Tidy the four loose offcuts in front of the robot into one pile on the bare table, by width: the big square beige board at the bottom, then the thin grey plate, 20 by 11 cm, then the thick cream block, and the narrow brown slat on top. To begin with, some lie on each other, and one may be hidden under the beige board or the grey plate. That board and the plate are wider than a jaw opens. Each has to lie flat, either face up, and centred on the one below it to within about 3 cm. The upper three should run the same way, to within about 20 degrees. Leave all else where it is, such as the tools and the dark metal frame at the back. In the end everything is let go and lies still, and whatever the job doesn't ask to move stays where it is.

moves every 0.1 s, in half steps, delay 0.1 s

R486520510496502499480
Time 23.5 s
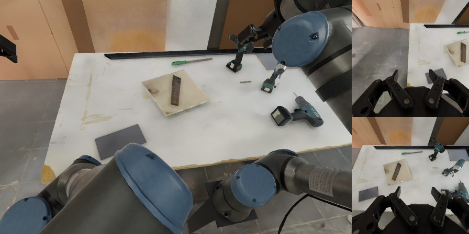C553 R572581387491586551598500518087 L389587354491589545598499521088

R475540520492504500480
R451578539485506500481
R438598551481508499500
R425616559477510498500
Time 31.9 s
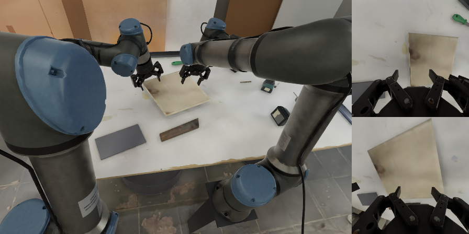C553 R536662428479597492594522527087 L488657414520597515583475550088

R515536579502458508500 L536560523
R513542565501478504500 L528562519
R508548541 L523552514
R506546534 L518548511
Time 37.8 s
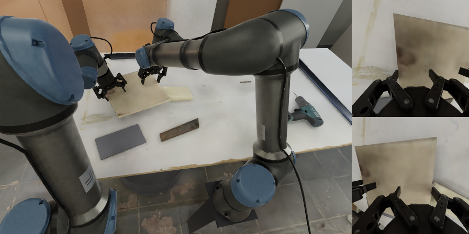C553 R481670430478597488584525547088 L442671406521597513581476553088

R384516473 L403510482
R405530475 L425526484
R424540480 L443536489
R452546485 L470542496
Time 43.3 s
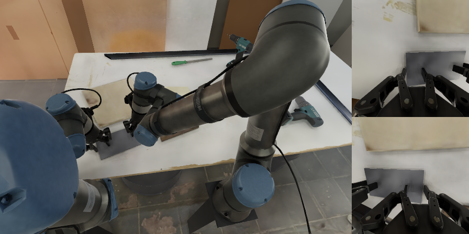C553 R474686362485598492588517545049 L439686343515599508587483546050

R493500498 L506498505
R496500499 L503500503
R495498497 L501498502
R497498497
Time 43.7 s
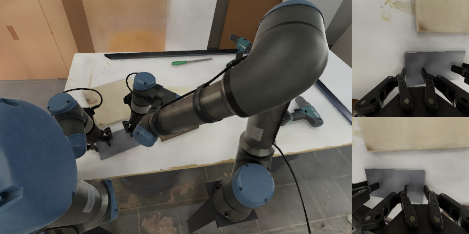C553 R473686362485599492588517545050 L439686343515599508587483546050

R497478497 L502476501
R498456499 L502456501
R496446499 L501446504
R496454499 L501456504
R496474499 L501474504
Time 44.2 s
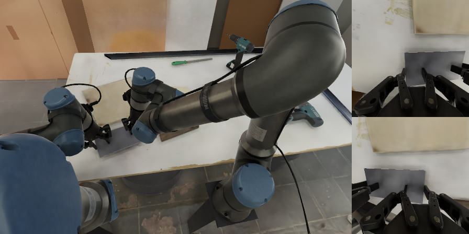C553 R473680362485599492588517545050 L439680343515599508587483546050

R496486499 L501488502
R496496499
R496496499
R498498499
R498498499
R498496499
R498496499
R490494522 L497496526
R482492545 L492492550
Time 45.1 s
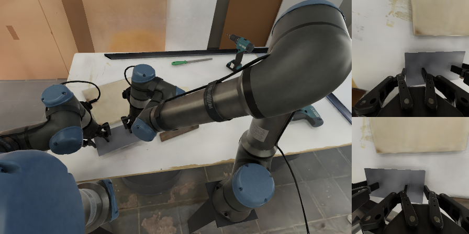C553 R473677362485599492588517545050 L439677344515599508587483546050

R471490579 L481490587
R469490594 L477490600
R465492608 L473492616
R465494610 L475494615
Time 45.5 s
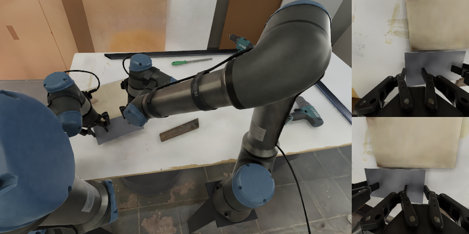C553 R469676376485599492588516545050 L435676358515599508587483546050

R464498612 L474498618
R463500611 L474500618
R463502611 L474502620
R463506611499502502500 L474504618
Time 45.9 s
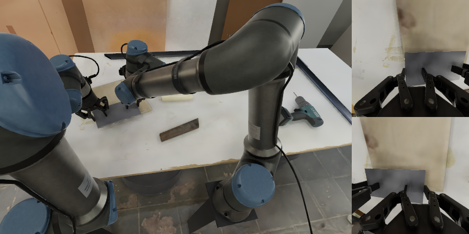C553 R464676397485599492588516545050 L430676379515599508587483546050

R465506602 L478504611
R467508595 L479506602
R474508570 L487506577
R479510550 L491508557
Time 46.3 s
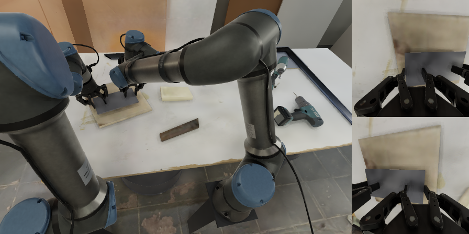C553 R459677416485599493588517544050 L425677398515599508587483546050

R487506520 L500504527
R492502507 L502502514
R493500496 L505498503
R493500496 L505498503
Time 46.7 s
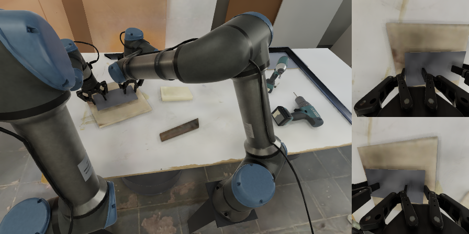C553 R457678421485599492588517544050 L423678403515599508587483546050

R493500496 L505498503
R494498493 L505498503
R494498493 L505498503
R494498493 L505498503
R493498496 L505498503
R493498496 L505498503
R493504496 L505504503
R493510496 L505510503
R493516496 L505516503
R494518493 L507516502
R494514493 L507512502
R494510493 L507508502
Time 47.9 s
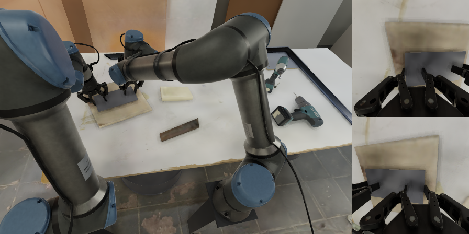C553 R457680421485599492588517544050 L423680403515599508587483546051

R497506497 L502504499
R502506499 L499504498
R507502502 L494500495
R512502505 L490498495
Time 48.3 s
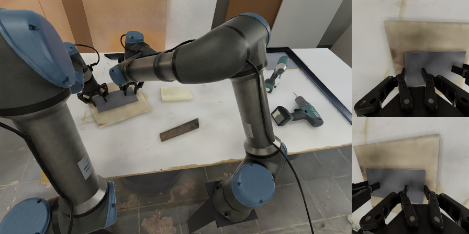C553 R457681421484598492588517544050 L423681403515599508587483546050

R516476506500496500538 L482472489
R520452505500494500538 L480448487
R540432507500470500537 L449426469504508505500
R557432511498448501524 L424422453507514510500
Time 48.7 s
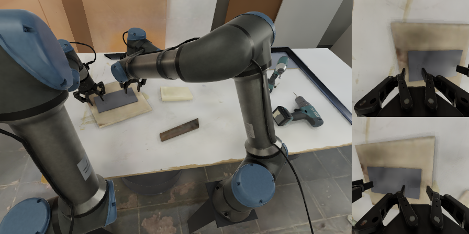C553 R461677422485599491586517547070 L420676401515599508587483545050

R588448516498428501510 L399420433508518514500
R605462517499426502500 L396418428506516515500
R623480521499424502500 L391418427506518513500
R628490519499424502500 L391418427506518515500
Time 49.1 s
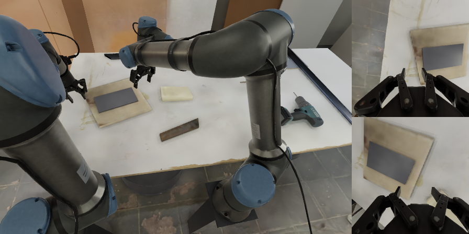C553 R476668425490598485560518578087 L403662390508599511593488536050

R629496521498424501500 L394418429508518514500
R626498520498424501500 L393418427506518515500
R620504519498426501500 L399422431506516513500
R618510520499426502500 L406428436505516511500
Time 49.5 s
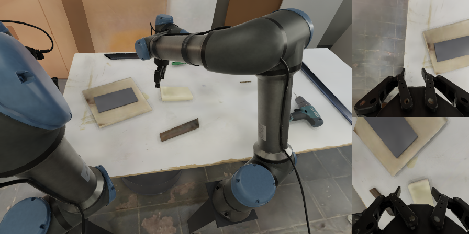C553 R499668429497598480517520597087 L384647377501599514597495524050

R598524515498446501500 L435448456505510509500
R577532513498464501500 L457466473504508505500
R548540507500488500500 L485486490
R539546505 L491492496
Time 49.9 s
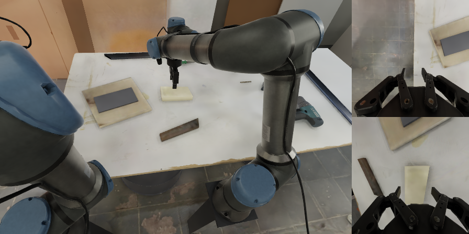C553 R516672432503598480486521597087 L372639369497599517598500518050

R521530502
R511514501
R500502500
hold
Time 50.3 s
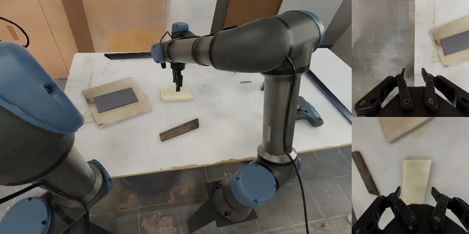C553 R520676432503598480485520597087 L372639369497599517598500518050

R500508494498508501500
R503514489498514501500
R501522489500514500500
R501524496
R499526498
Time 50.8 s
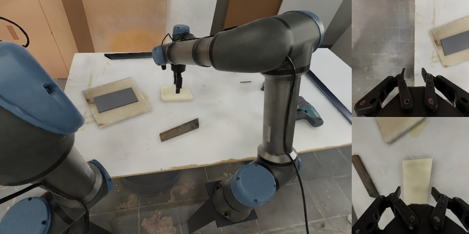C553 R520679431502598479491521597087 L372638369497599517598500518050

R501528496
R500522494
R500514492
R500508492
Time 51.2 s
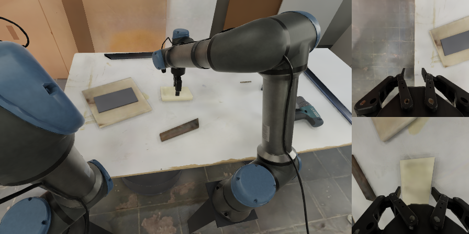C553 R520683430502598480491520598087 L372638369497599517598500518050

R500506492502500499500
R499506496511500501500
R499506498520498503500
R500510500526498503500
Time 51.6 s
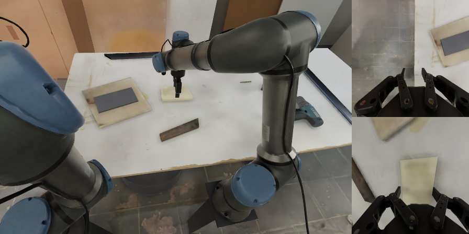C553 R520685429502599483491517598087 L372638369497599517598500518050

R499512502526500503500
R499516504521502502500
R497516505515500502500
R499508502508500500460
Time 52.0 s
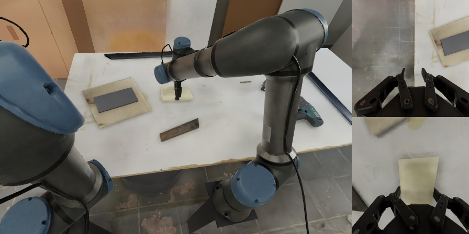C553 R520687430500600497491503600087 L372638369497599517598500518050

R498502501504500501460
R500498500500500500460
R500498500500500500460
R498468501500500500460
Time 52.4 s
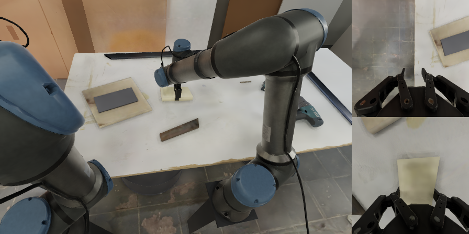C553 R520688430500600500491500600084 L372638369497599517598500518050

R496438501500500500460
R462418492501494502490
R429420485501490502490
R385440475501484502490
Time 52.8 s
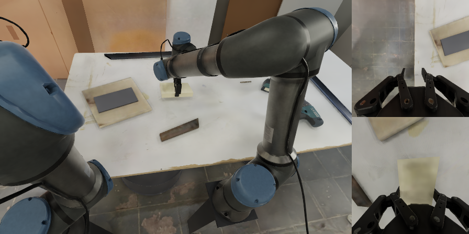C553 R517679429500600500489501599084 L372638369497599517598500518050

R367454472500482500490
R353474468500478500490
R353484466500478500490
R353494466500480500490
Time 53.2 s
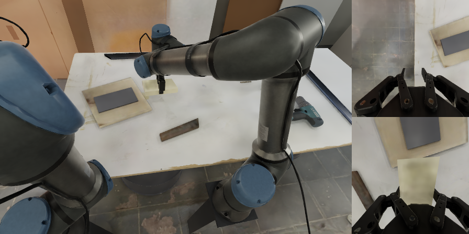C553 R494671424500600500478500598084 L372638369497599517598500518050

R353500466500482500490
R353506466500482500490
R353506466500480500490
R355506467500480500490
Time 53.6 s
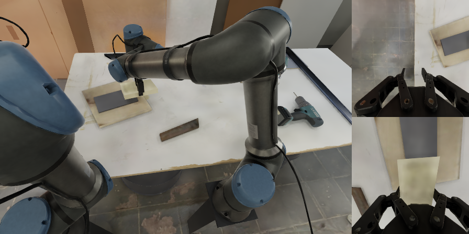C553 R467671418500600500466500594084 L372638369497599517598500518050

R357508466500482500490
R388510474500488500490
R417512480500492500490
R462506492
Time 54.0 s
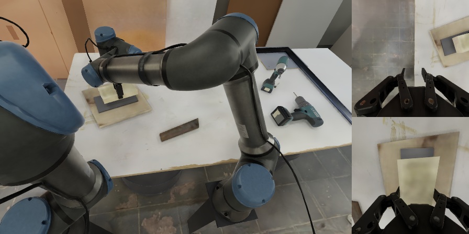C553 R444673412500600500457500590084 L372638369497599517598500518050

R482502495
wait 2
R498510501
R498520501
R500532500
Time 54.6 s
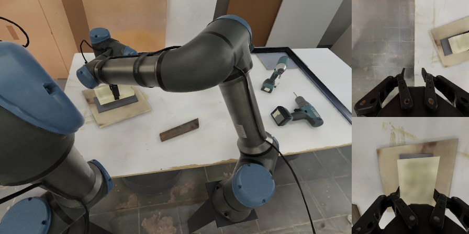C553 R440674412500600500456500590084 L372638369497599517598500518050

R500536500
R500534500
R500530500
R502520499
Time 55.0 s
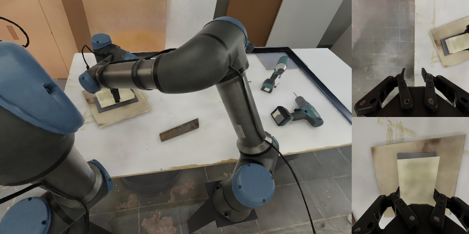C553 R440680412500600500456500590084 L372638369497599517598500518050

R500514500
R500506500500500500514
hold
hold
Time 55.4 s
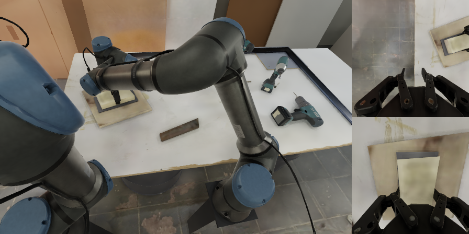C553 R440682412500600500456500590084 L372638369497599517598500518050

R500498500
R500474500
R500448500
R520422490500500500480
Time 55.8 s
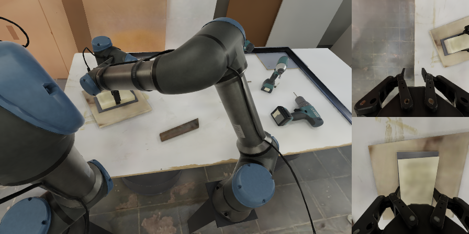C553 R441680412500600500456500590087 L372638369497599517598500518050

R540416480500500500480
R577414463500498500481
R595416456
R617440445
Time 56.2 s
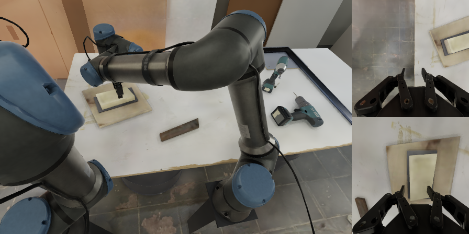C553 R449666407500600500456501590067 L372638369497599517598500518050

R623464444
R630488439
R630492439
R632496437
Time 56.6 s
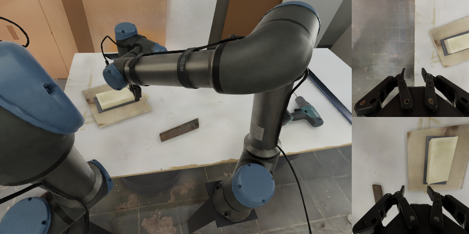C553 R471660397501600500456501590067 L372638369497599517598500518050

R632496439
R632498439
R630498439
R628500438
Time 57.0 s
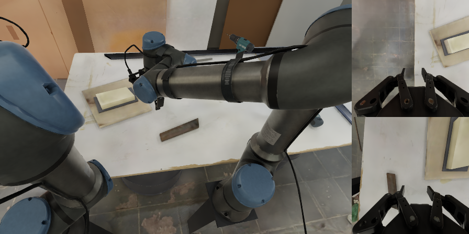C553 R495660385501600500456501590067 L372638369497599517598500518050

R630502437
R610518449
R588532460
R557552473
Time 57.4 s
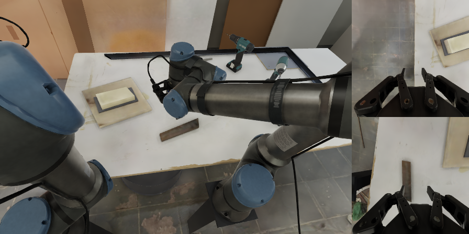C553 R517662375500600500456500590067 L372638369497599517598500518050

R542558480
R526566488
R522568491
R515562494
